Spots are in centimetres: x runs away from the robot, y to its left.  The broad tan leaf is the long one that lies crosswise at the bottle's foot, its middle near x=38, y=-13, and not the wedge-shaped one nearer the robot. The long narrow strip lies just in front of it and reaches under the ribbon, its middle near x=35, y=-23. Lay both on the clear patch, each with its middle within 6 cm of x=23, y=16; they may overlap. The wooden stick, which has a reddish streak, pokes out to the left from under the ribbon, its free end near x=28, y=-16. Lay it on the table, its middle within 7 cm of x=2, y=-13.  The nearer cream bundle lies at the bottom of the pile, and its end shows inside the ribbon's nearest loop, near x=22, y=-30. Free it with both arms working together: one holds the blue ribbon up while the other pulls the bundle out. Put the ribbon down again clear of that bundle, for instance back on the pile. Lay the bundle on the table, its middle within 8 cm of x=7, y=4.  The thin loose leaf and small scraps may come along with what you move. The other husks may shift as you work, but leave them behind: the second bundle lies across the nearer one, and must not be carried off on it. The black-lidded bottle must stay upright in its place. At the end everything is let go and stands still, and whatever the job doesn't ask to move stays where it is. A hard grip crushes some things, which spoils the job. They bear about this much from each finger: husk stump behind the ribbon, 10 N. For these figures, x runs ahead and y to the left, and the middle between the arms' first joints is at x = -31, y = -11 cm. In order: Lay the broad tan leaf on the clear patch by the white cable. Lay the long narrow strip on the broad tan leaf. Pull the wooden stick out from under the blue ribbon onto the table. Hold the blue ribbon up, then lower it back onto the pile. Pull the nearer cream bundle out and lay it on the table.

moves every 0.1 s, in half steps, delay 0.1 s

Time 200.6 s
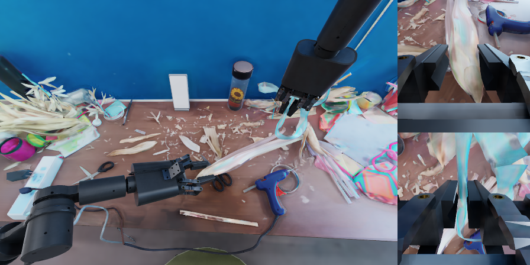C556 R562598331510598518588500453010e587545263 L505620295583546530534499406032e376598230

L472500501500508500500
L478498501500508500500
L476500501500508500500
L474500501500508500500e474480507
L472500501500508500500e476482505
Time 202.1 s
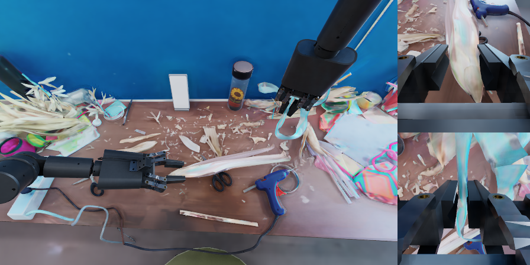C556 R562598331510598518588500453010e587545263 L485620295588546511513500401032e355580238

R496514496 L474500499500508500500
R496516496 L472500499498508500500
R496512498 L476498501498506500500
R496514498 L476498501500506498500
R494516496 L474500499500508498500
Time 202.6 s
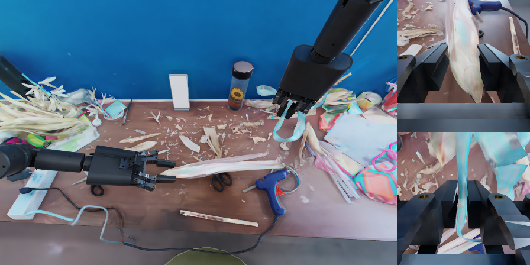C556 R561601330509598517588500452010e587547263 L478620295589546505506500400032e353577239

R494516496 L472500499498508500500
R496512498 L478498499500508500500
R496512498 L478498501500508500500
R496516496 L474500499500508500500
R496518496 L472498501500508500500
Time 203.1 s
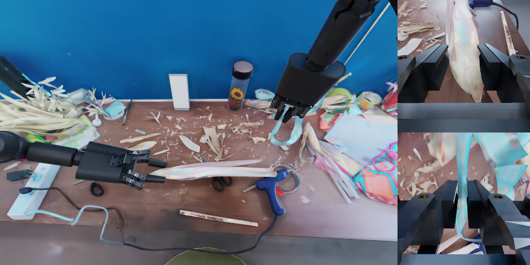C556 R560604329509598517588500452010e587550262 L471620294589546498498500400032e353576240

R496514498 L478500501500506500500
R496512498 L480500501500506500500
R496514496 L474500499500508500500
R494516496 L472498501500508500500
R496514498 L478498501498506500500
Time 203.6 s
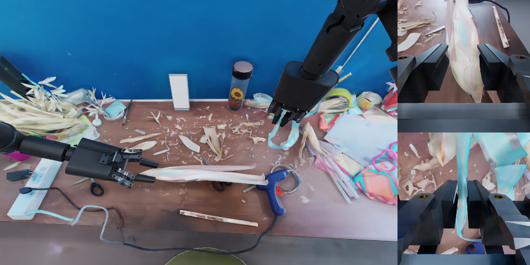C556 R560608329509598517588500452010e587552261 L464621294588546492491500400032e353574241

R496514498 L478500501500506500500
R496516496 L474500499500508500500
R494516496 L472500499500510500500
R494512498 L480498501500508500500
R496514496 L480502501500506500500
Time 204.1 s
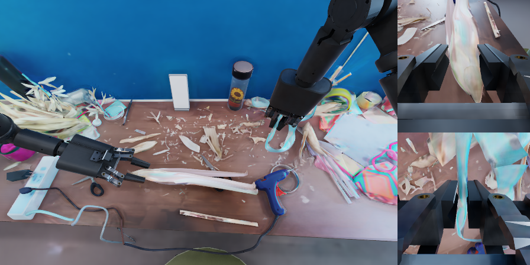C556 R558612328509598517588500452010e587555260 L458621294587546486484500401032e353572243

R496518496 L476506501500506500500
R494520496 L474506501500506500500
R494522496 L476506499
R494524496 L478510499500504500500
R496522498 L480514501
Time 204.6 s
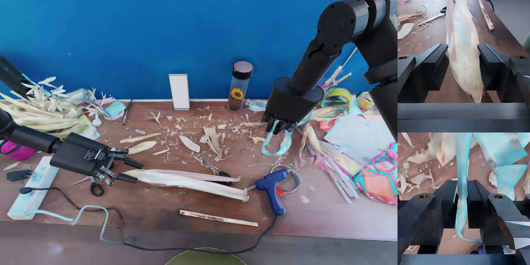C556 R557617327509598517588500452010e586558259 L452623294587546482479500402032e354571245

R496518498 L480512501
R498518498 L480514499
R498518500 L482516501500502500500
R498518500 L482516501
R498518500 L482514501
